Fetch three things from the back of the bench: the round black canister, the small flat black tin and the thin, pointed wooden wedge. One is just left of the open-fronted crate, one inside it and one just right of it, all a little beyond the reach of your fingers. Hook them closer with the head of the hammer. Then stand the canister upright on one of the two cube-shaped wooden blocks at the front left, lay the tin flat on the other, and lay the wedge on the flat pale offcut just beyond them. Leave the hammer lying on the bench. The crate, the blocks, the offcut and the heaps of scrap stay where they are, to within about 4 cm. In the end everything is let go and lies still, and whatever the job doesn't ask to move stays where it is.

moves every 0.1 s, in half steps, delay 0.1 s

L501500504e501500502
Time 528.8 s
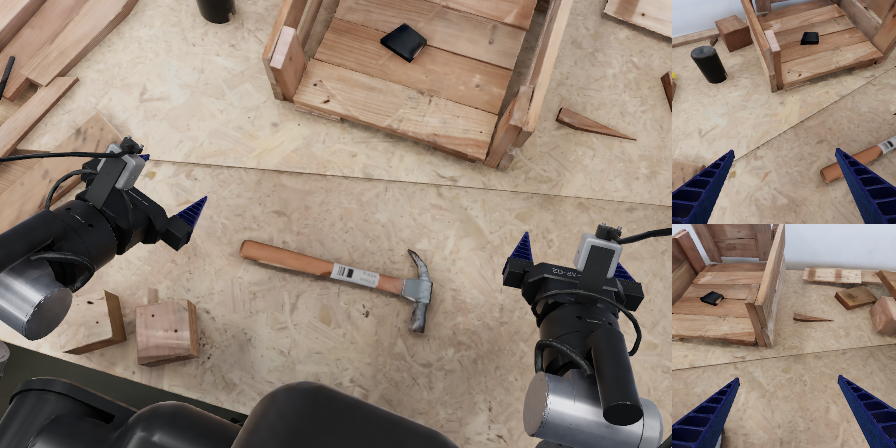C576 R575716300516556581598499481103e546714198 L440719324548558566581500441104e382692221

L503502516503496497500e499502509
L507504532504492494500e500504517
L512508547506492494500e499506528
L520508557512492492500e500506536
L528510562513492489500e499506539
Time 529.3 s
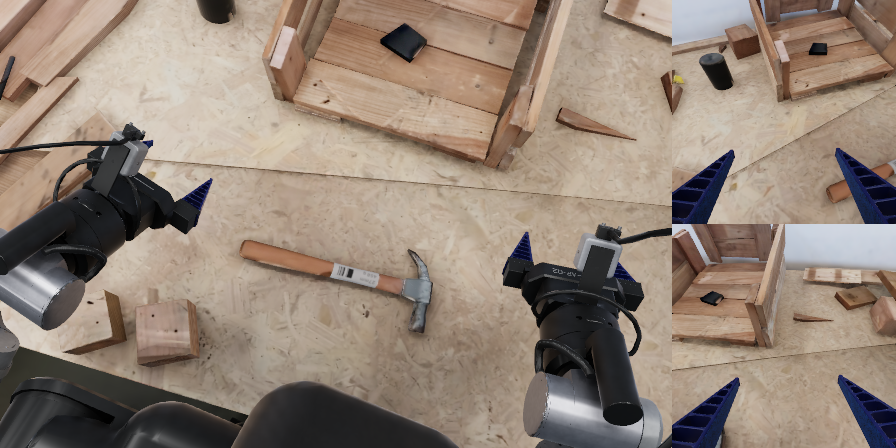C576 R575716300516556581598499481103e546714198 L442720331546553571584499446104e382693225

L537514563513494489500e499506547
L547514562518498490500e501504552
L559514554519504489500e501502552
L571516541518510490500e503502556
L583520526518518492500e505498557
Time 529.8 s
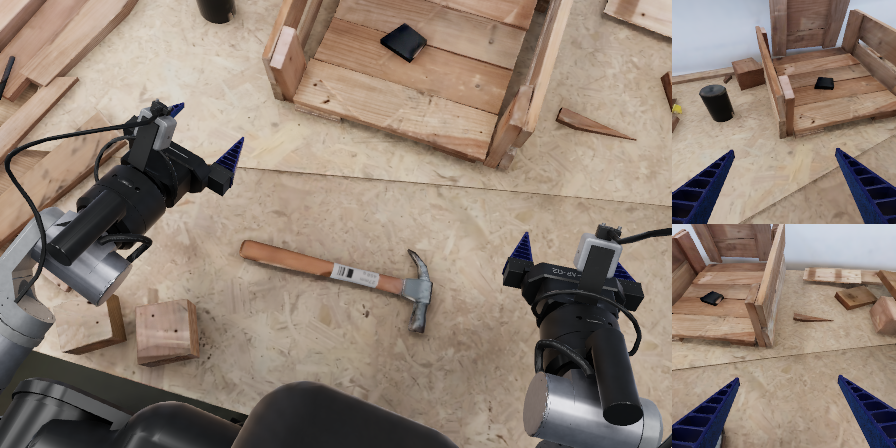C576 R575716300516556581598499481103e546714198 L453722347549536579585499448104e382694237

L595524505520526495500e505496557
L598534483518532496500e505492556
L600544459514540497500e505490556
L594560435508548504500e506488553
L582570418503552508500e505484551
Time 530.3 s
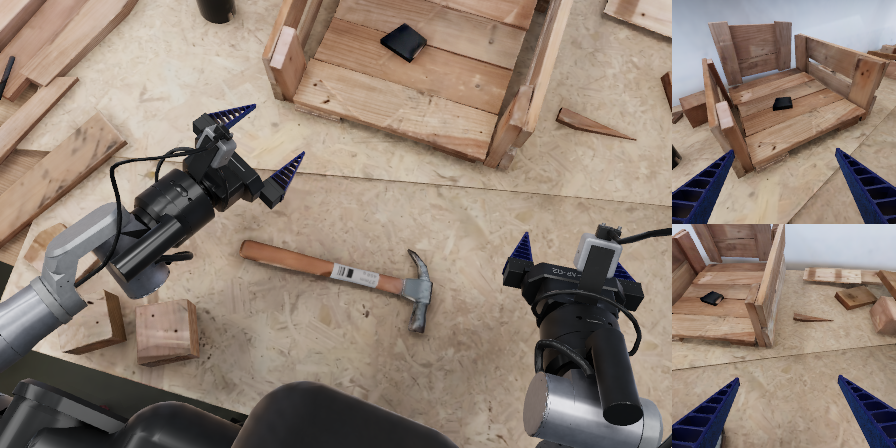C576 R575716300516556581598499481103e546714198 L478729343572521567567504426104e384693251

L561578407500550511500e505484545
L540588397494550513500e505484539
L518590394489548517500e504484535
L495588402488542519500e502484529
L482578413488536519500e502486525
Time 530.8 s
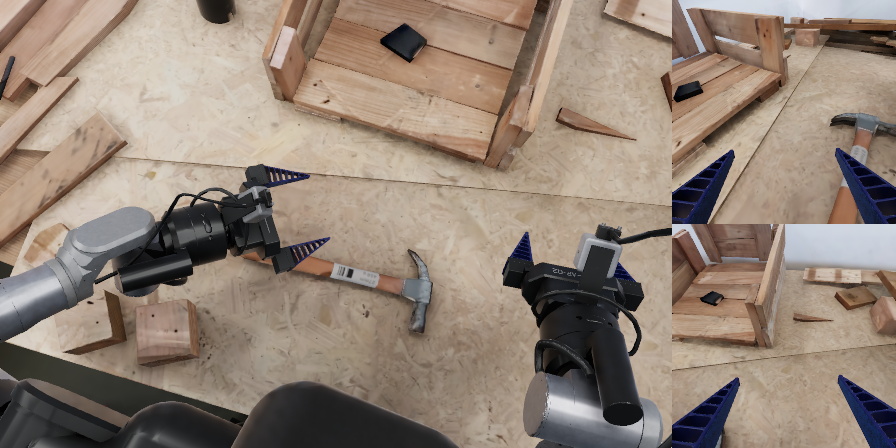C576 R575716300516556581598499481103e546714198 L490749318591531528528505404104e385689261

L475566428489530517500e503488520
L476548449492522513500e501490515
L481530471494512508500e501494508
L492512490e499496504
L497504499
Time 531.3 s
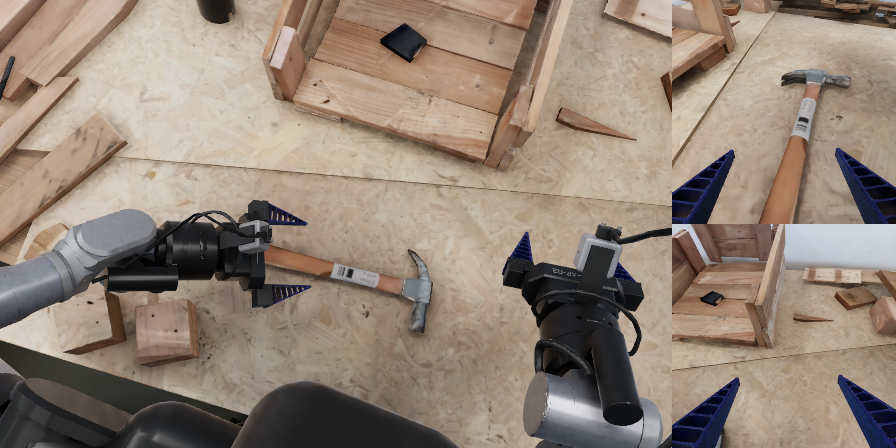C576 R575716300516556581598499481103e546714198 L486762304590543507508499400104e385686265

hold
hold
hold
L499510498501514502460
L501520496501528502460
L501518502502522499467
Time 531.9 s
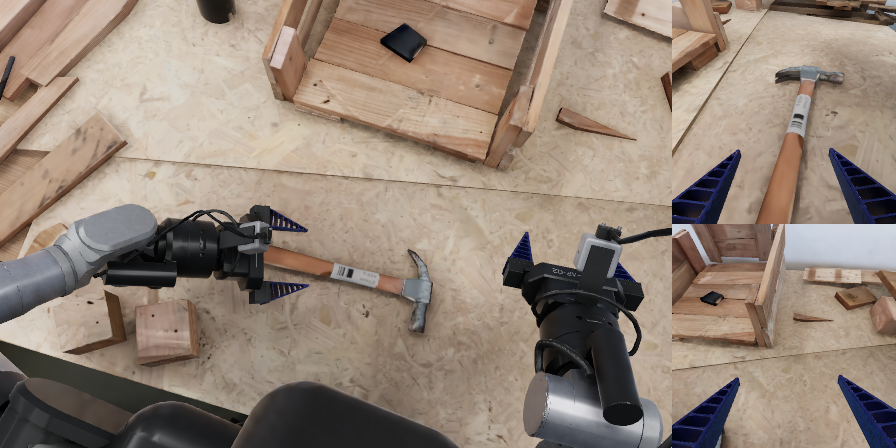C576 R575716300516556581598499481103e546714198 L486763303590543500500499400081e387687267

L500518500500520500487
L501520496500522500500
L503520501501522502500
L500516500501514502500
L501512504500506500500
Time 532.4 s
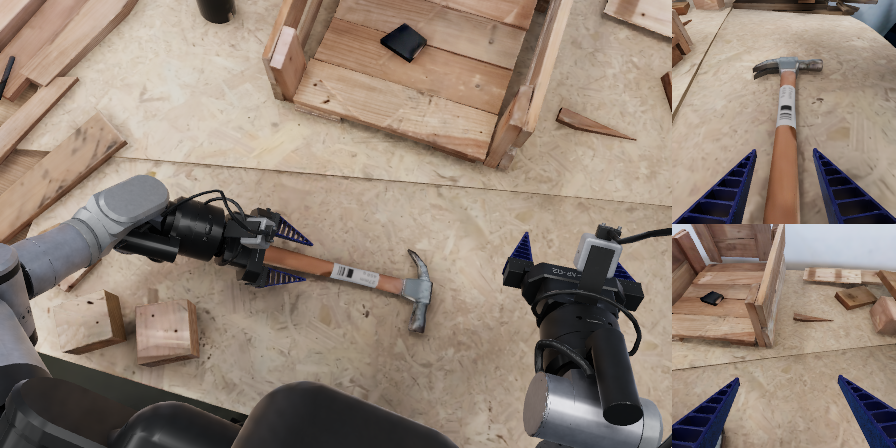C576 R575716300516556581598499481103e546714198 L486768302589543482481500402059e396690274

L500514500
L500514500
L500512500
L502510499500502500500
L502510499
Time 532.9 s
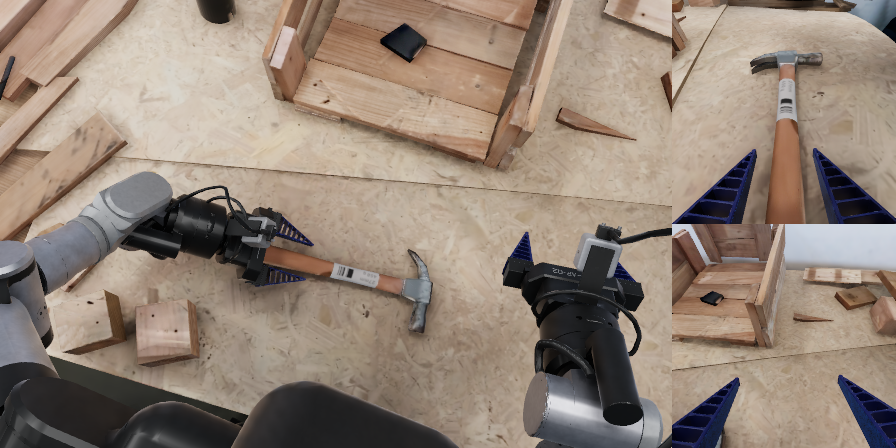C576 R575716300516556581598499481103e546714198 L486771302588543481479499402059e400692275

L502510499
L501512497
L501510497500502500500
L499510498
L500510500
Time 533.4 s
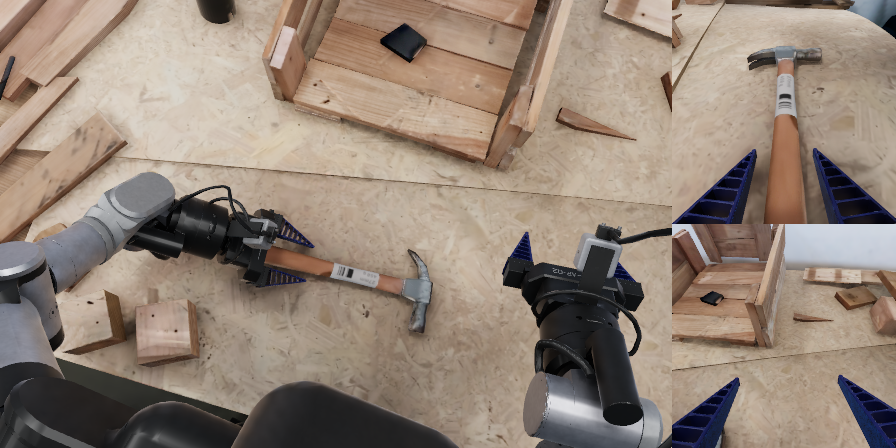C576 R575716300516556581598499481103e546714198 L486773302588543480478499402059e403693275

L502510499
L502510499500502500500
L502510499
L500508500
L499504498
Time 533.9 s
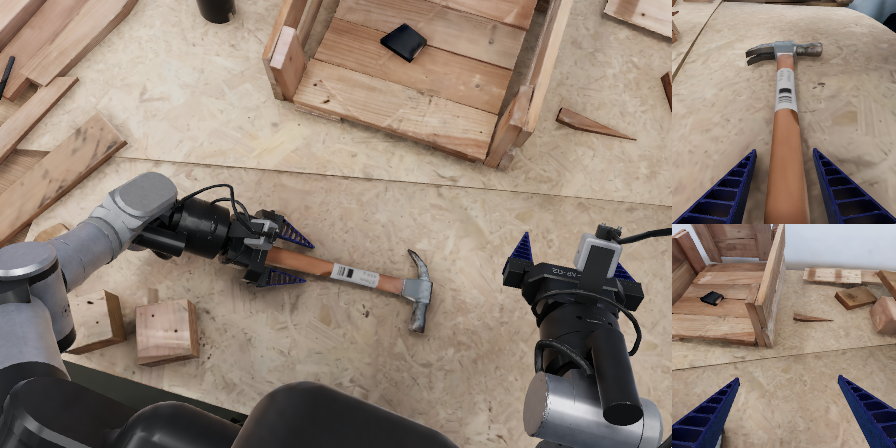C576 R575716300516556581598499481103e546714198 L486776302588543479477499403059e405695275

hold
hold
hold
L501500497500502500460
L501500497500502500460
L503500501500500500460
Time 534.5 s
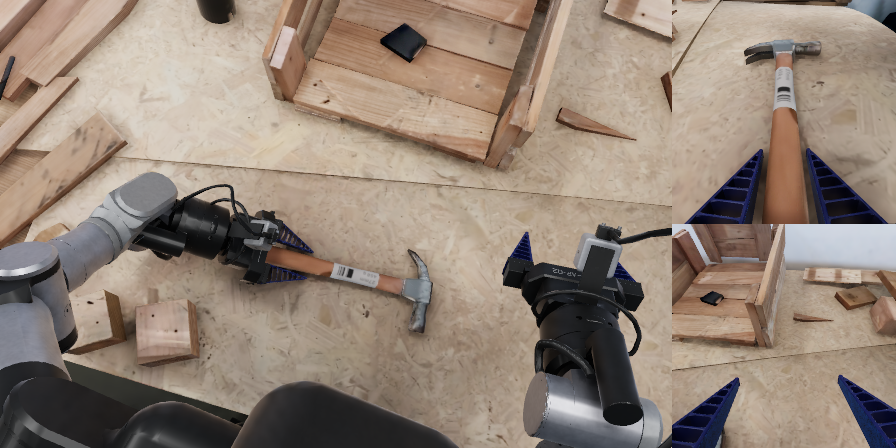C576 R575716300516556581598499481103e546714198 L486776302588543478476499403039e406695275

L501500502500500500468
L500500500500500500468
L500500500500500500468
L500488500
L500478500
L503470503502496499490
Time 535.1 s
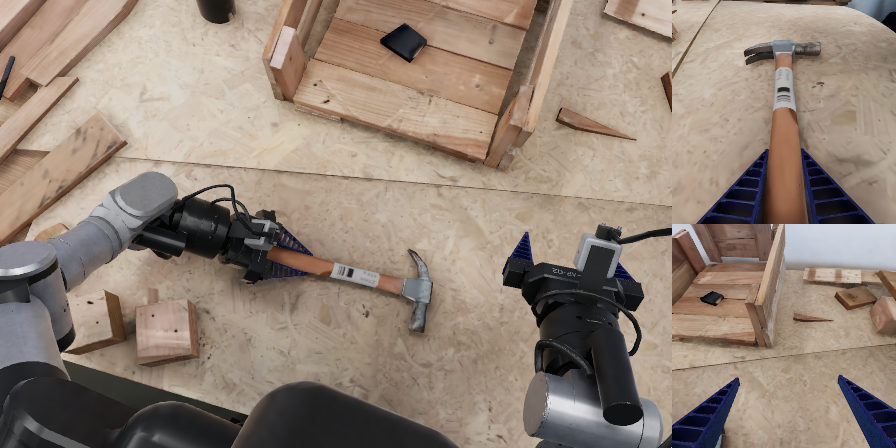C576 R575716300516556581598499481103e546714198 L486775302587544479477499403033e404694275

L506468506501494497490
L506466506499494498490
L510464511499490496490
L512464515499486496490
L510466516499484496490
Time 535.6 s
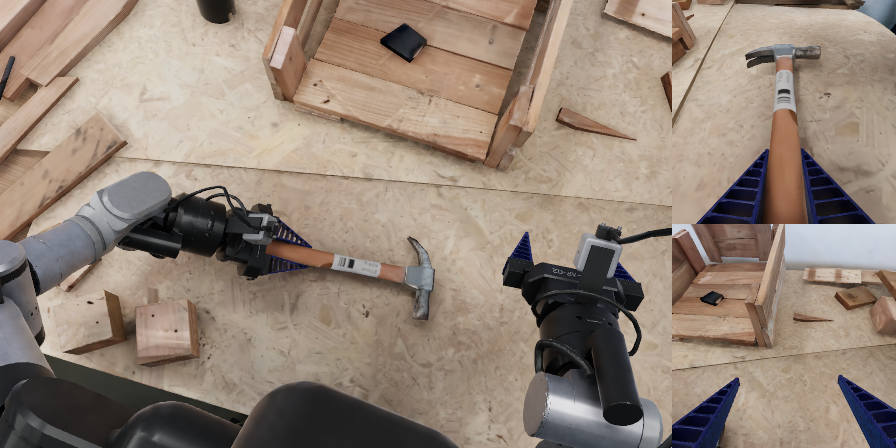C576 R575716300516556581598499481103e546714198 L486769304588545486484500401033e397690274

L510466516499486496490
L510470518499482498490
L512472521501478497490
L512472521501476496490
L510478511499486496490
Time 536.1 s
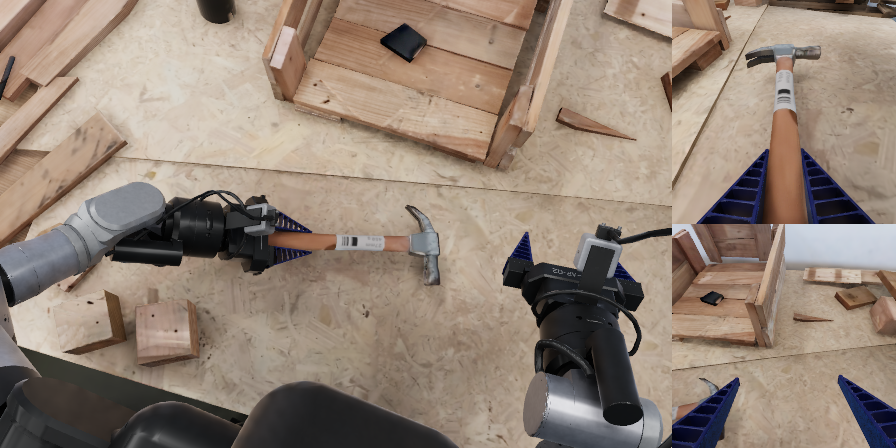C576 R575716300516556581598499481103e546714198 L487764310589545502502500400033e391687271

L508480512499486496490
L509478520499480498490
L510474524499476498490
L511476513501486496490
L510478511501486496490
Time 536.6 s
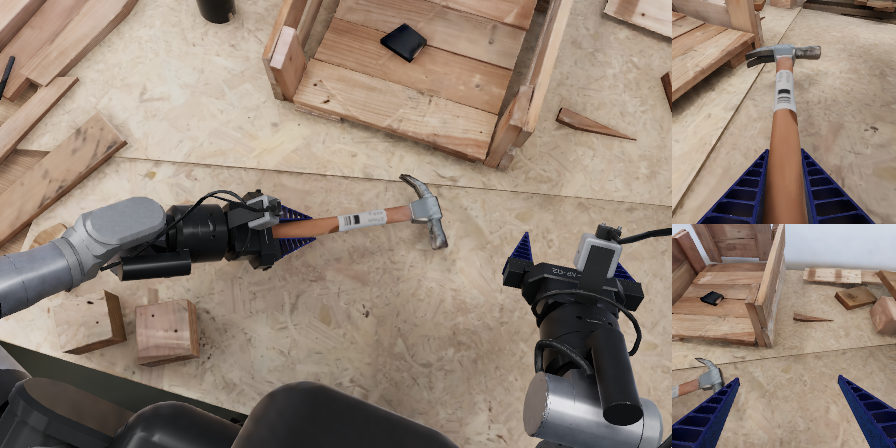C576 R575716300516556581598499481103e546714198 L488761315588544517519500402033e387686268

L509478520499480498490
L510472524499476498490
L510478511501486497490
L512482509499488496490
L509478520499480498490
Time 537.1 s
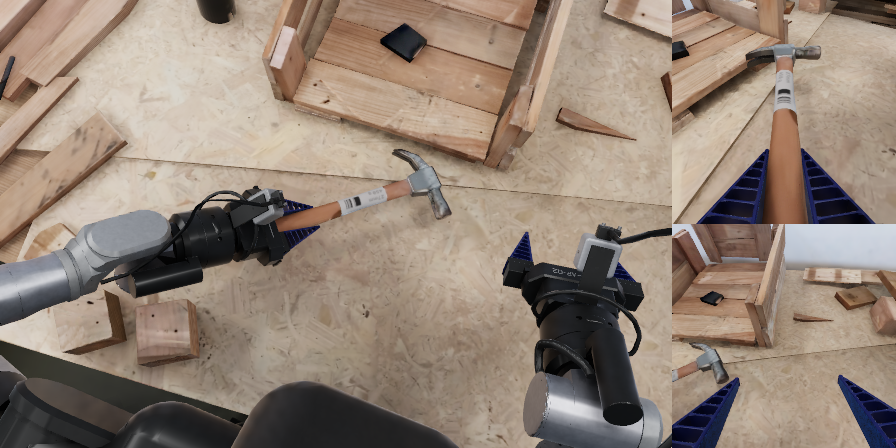C576 R575716300516556581598499481103e546714198 L489757319584544531535500406033e385685266

L511474526501476497490
L512480511501488496490
L513482512499488496490
L512480523501482497490
L517478526501482497490
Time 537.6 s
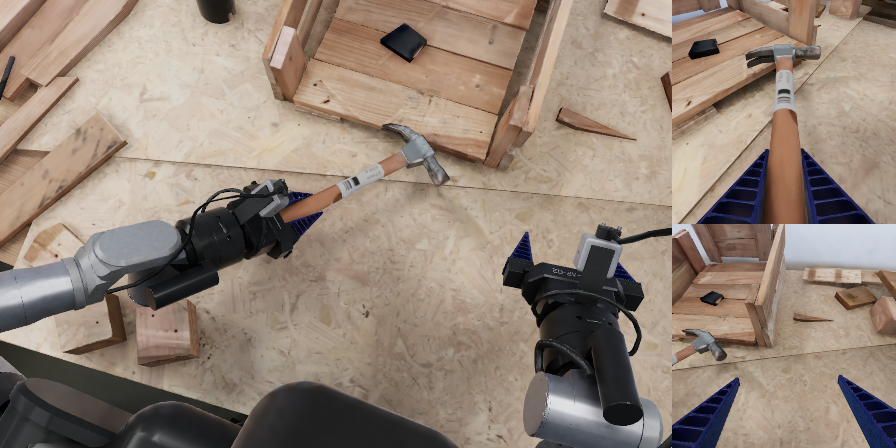C576 R575716300516556581598499481103e546714198 L489755325577544546551500414033e386686266

L520478521501484496490
L519480525501486497490
L519480525501486497490
L521480529501486497490
L520482527501486497490
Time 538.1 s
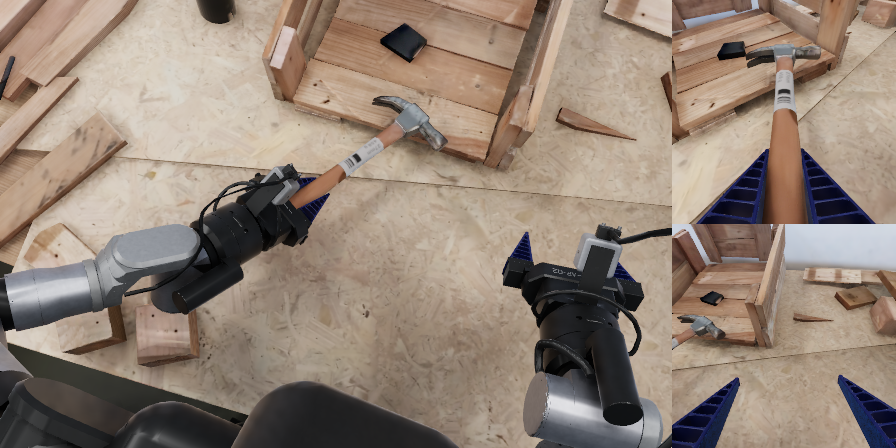C576 R575716300516556581598499481103e546714198 L491753331569545557564500423033e389689267

L519482523503488497490
L519484523503488497490
L519482529501488497490
L516482535502486499490
L518484532504486499490
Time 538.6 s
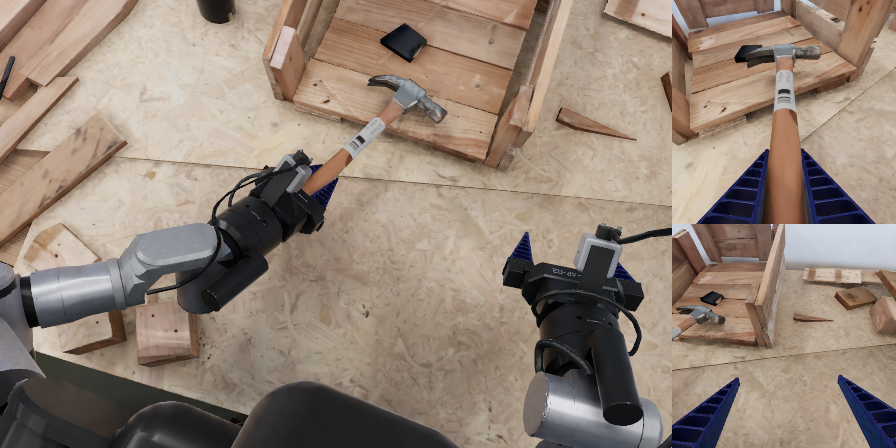C576 R575716300516556581598499481103e546714198 L494751337561544566574499432033e395693269

L520486527501488497490
L514484527502490499490
L514482529504492499490
L517486530503494497490
L516484535503494497490
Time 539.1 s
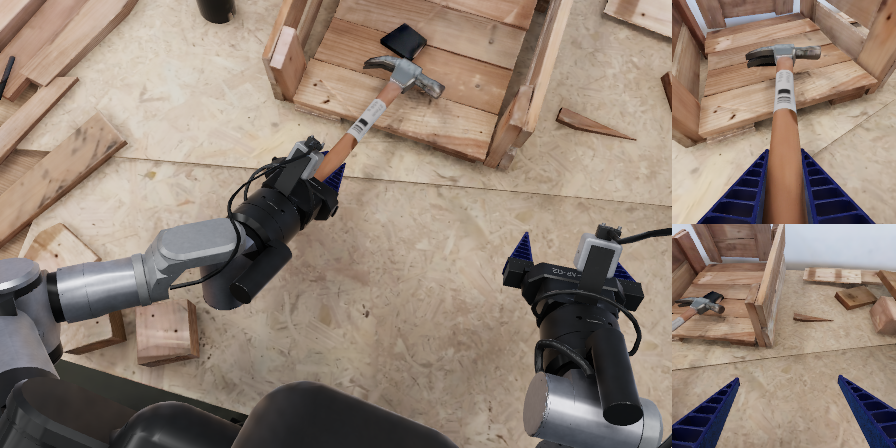C576 R575716300516556581598499481103e546714198 L497751343554545571580500440033e401696271

L514484535502492499490
L518484534502492499490
L520484533502492499490
L518486532502492499490
L513484531504494499490
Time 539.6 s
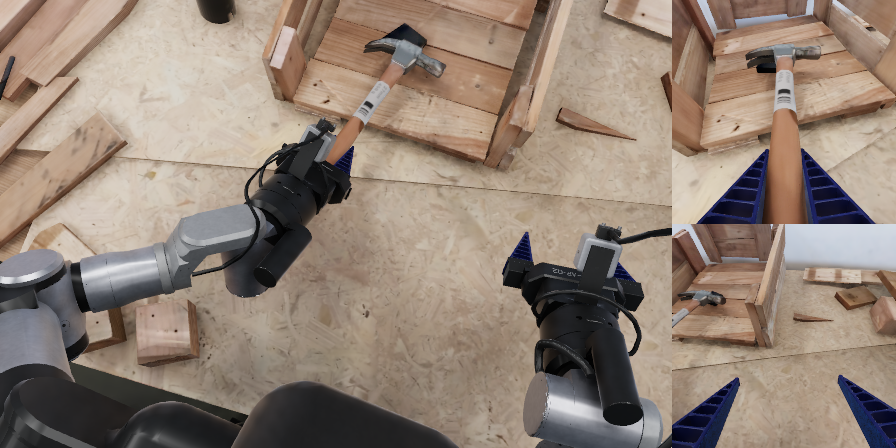C576 R575716300516556581598499481103e546714198 L500750350548545575584500446033e408698274

L515486531503496497490
L516488533501496497490
L518486532
L518484534504498499490
L516486535502496499490
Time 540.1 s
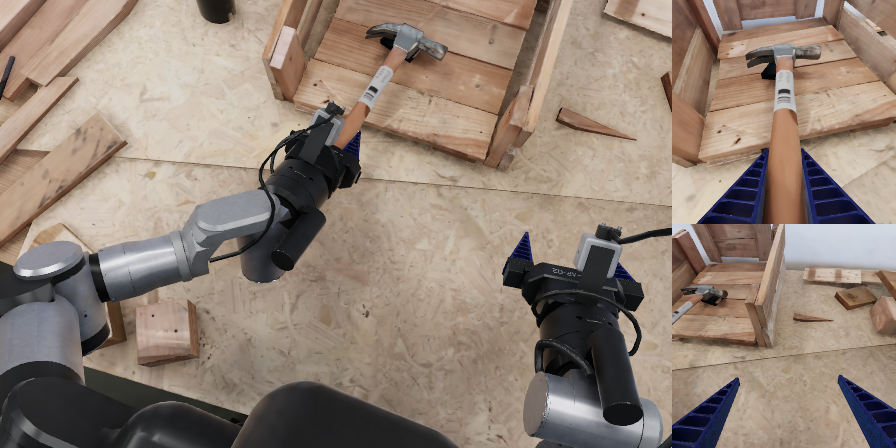C576 R575716300516556581598499481103e546714198 L503750356545546577586499450033e414698277

L518486534
L516486535502498499490
L518486532504498499490
L514486521
L511486519
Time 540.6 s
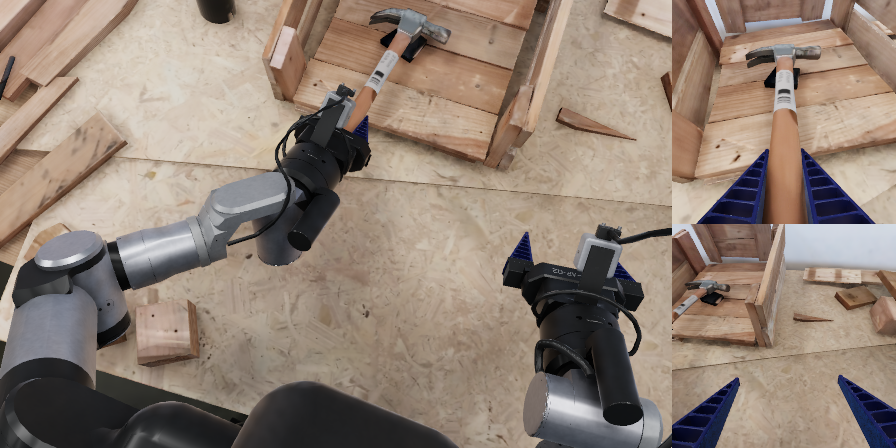C576 R575716300516556581598499481103e546714198 L506750362543546578588500452033e420697280

L512488523501498497490
L515486524
L514486523
L512486523
L512486521
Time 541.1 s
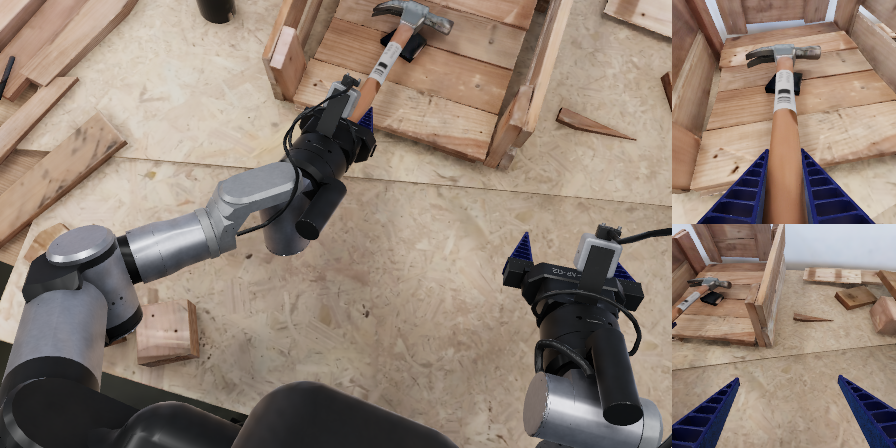C576 R575716300516556581598499481103e546714198 L507751366542546578588500453033e424697281

L511486519502500499490
L510488516
L512488515
L511488513
L511486513
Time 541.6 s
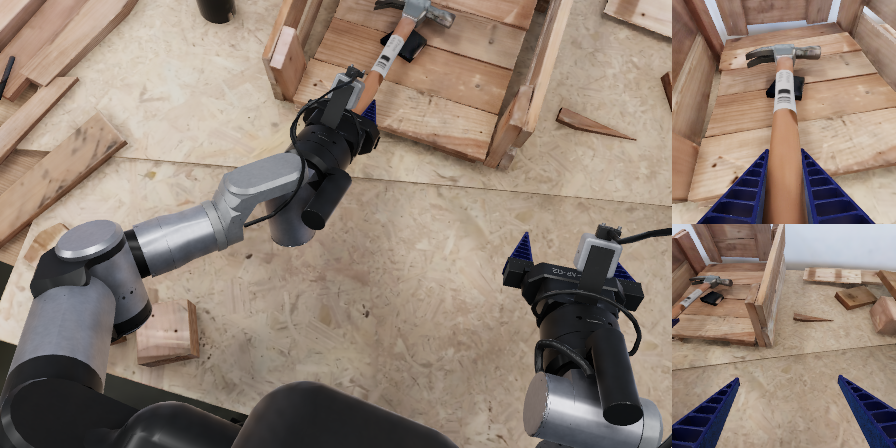C576 R575716300516556581598499481103e546714198 L508751369541547578589500454033e426696282

L511488513501500497490
L511488513
L511488513
L510486516
L512486515
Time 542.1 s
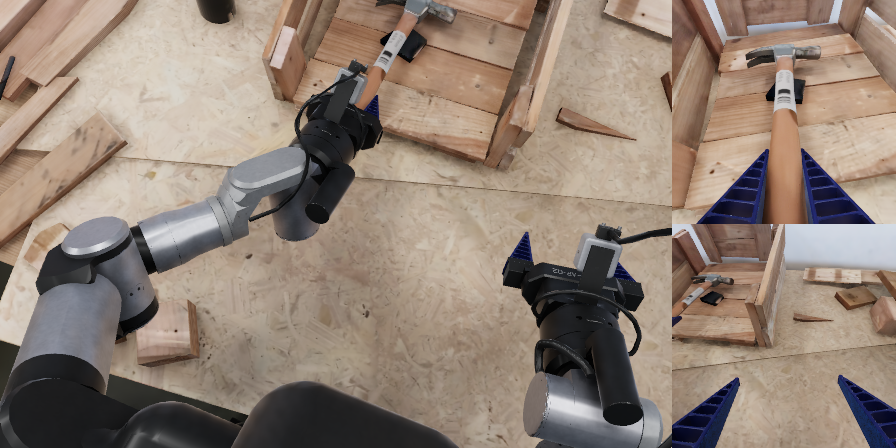C576 R575716300516556581598499481103e546714198 L509751371541547578589500454033e429695283

L512486515502500499490
L511488513
L508488512
L507488508
L508488506
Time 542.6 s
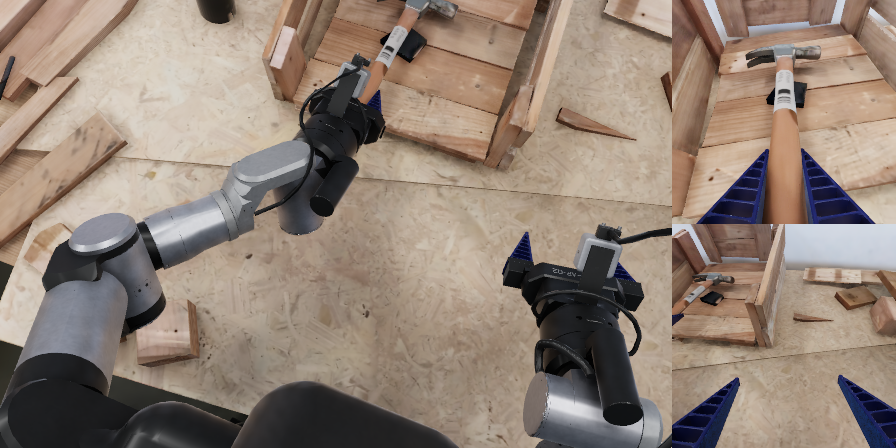C576 R575716300516556581598499481103e546714198 L510751374540547579589500455033e431694284

L508488504
L506488504
L506488504
L506488504
L503492503
L501496502
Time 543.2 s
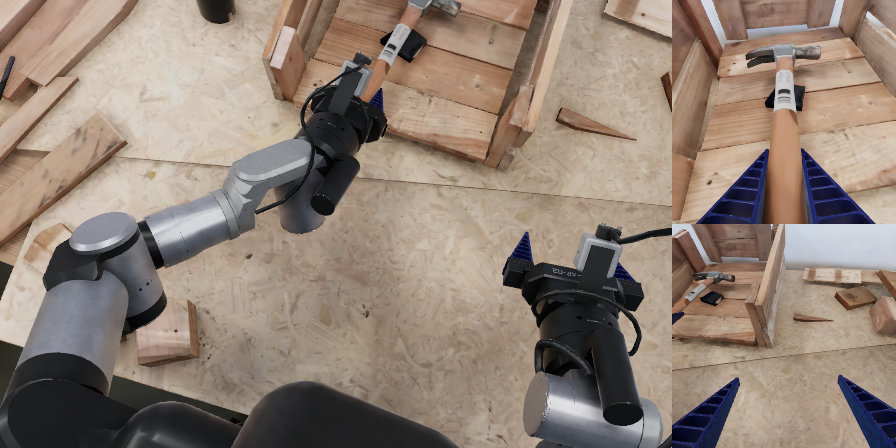C576 R575716300516556581598499481103e546714198 L511749374541547579589500454033e431694284

hold
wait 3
L499512498
L499524498
L498536494496498501490
L494538496
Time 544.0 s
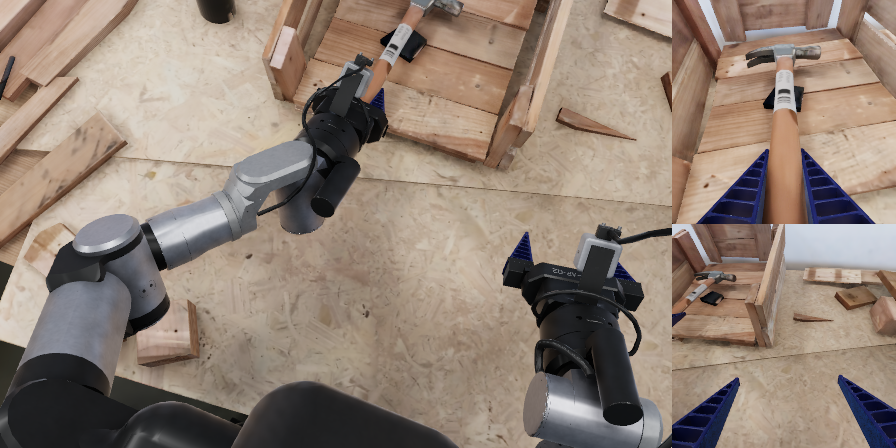C576 R575716300516556581598499481103e546714198 L512751374541546579589500454033e432695284

L497534497
L497528497496498501490
L491522486
L488518479
L488520472
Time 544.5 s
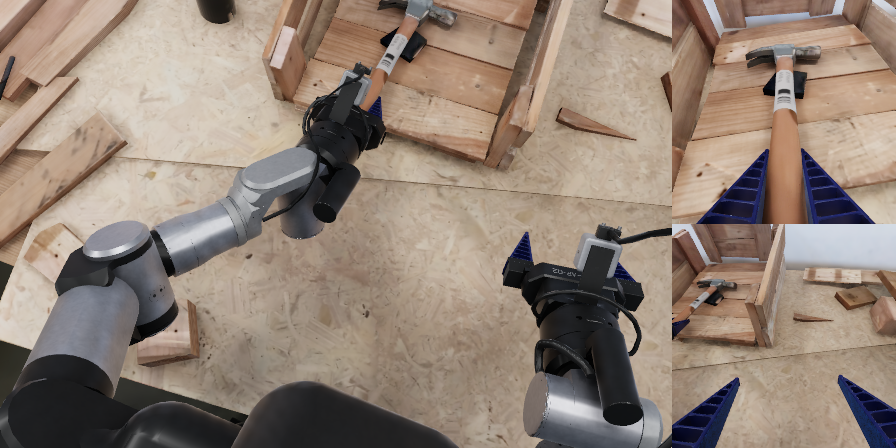C576 R575716300516556581598499481103e546714198 L511757373540548578589500455033e434696282

L487516481
L485512480
L482512472
L481512469
L482510468
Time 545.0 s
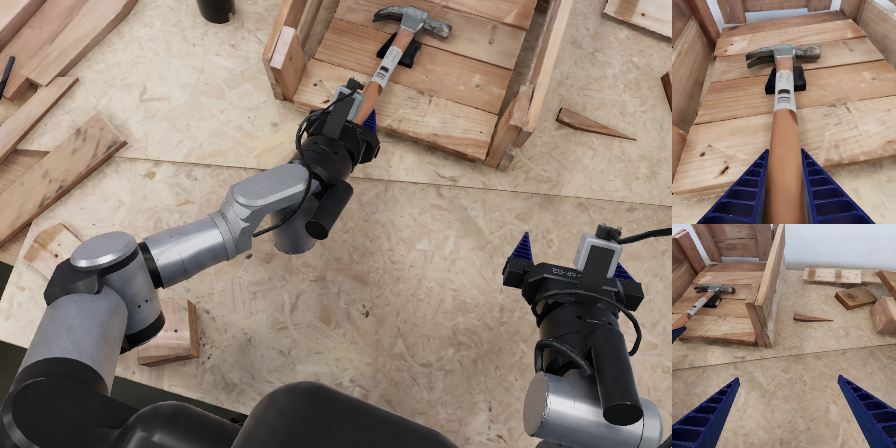C576 R575716300516556581598499481103e546714198 L508758367540547579589500455033e429699279

L483510470
L483512470
L486512473
L486510471
L482510468
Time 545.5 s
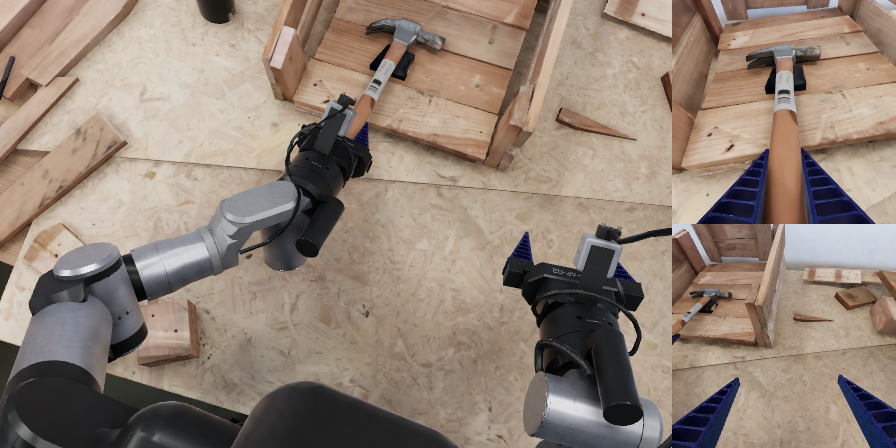C576 R575716300516556581598499481103e546714198 L505758361540547579589500455033e424701276

L482512466
L484512467
L484512467496500501490
L482512466
L485512469
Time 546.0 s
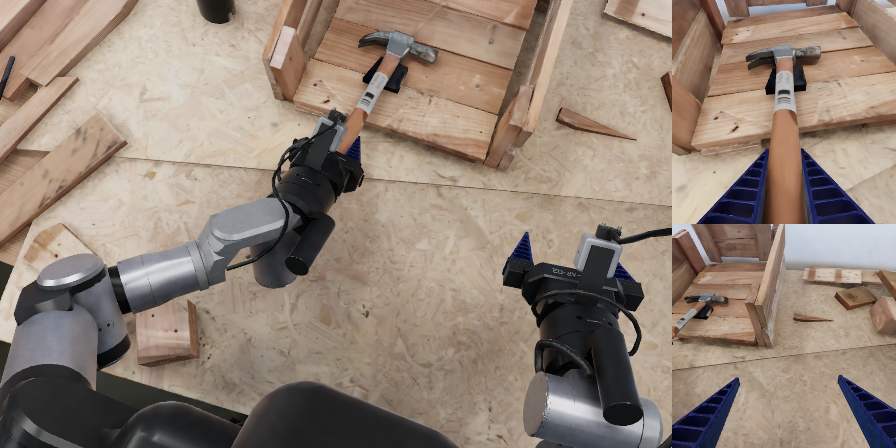C576 R575716300516556581598499481103e546714198 L502758355540547579589500455033e418702273

L485512469
L484512467
L481512464
L482510466
L484510467
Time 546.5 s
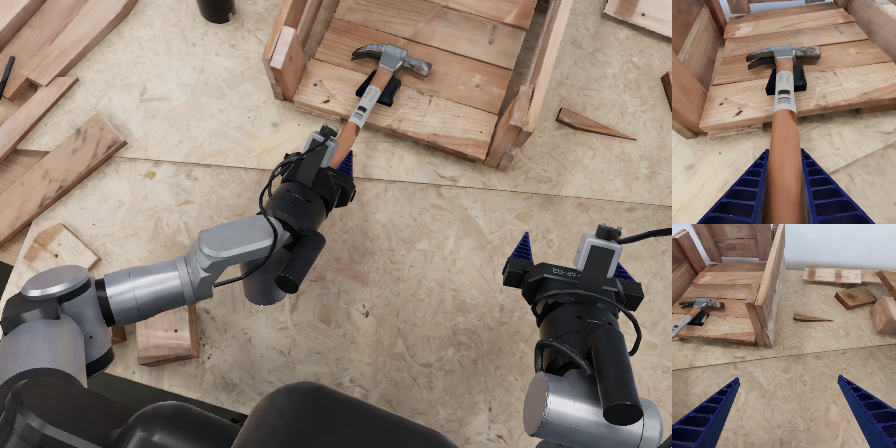C576 R575716300516556581598499481103e546714198 L499758349540547578589500455033e414703270

L490510476
L496500489
L499490498
L500480500
L501472502
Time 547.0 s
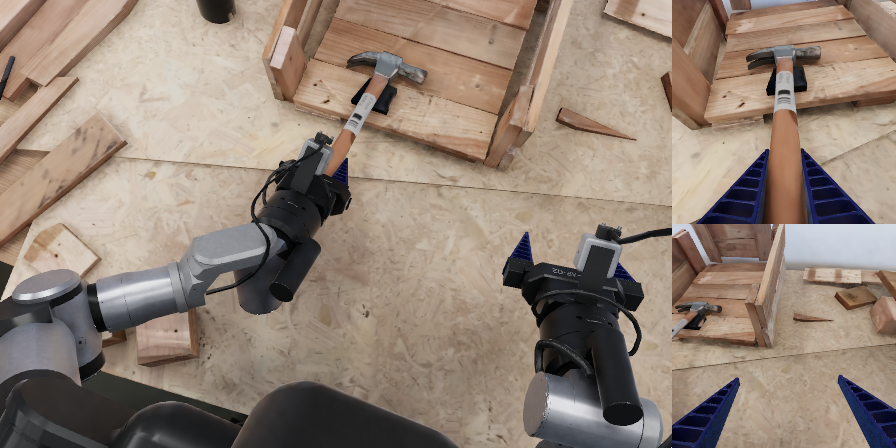C576 R575716300516556581598499481103e546714198 L497757346540549578589500455033e411703269

L502470499
L502470499
L502470499
L500476500
L500488500
